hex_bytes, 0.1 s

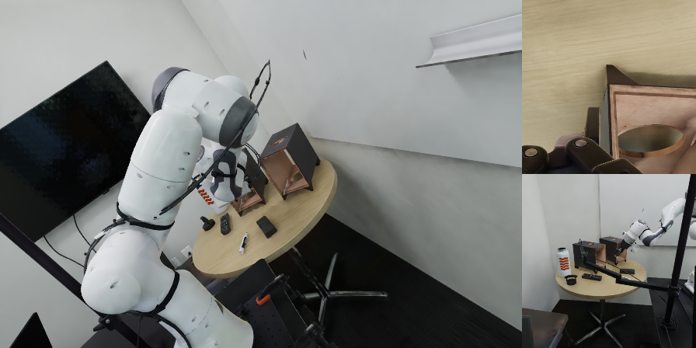R -366 443 1082, -6 83 56, -100 -4 -4, 72. Camera 579, -22 34 92, 84 54 0

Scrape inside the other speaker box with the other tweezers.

8117D97D8800800800099
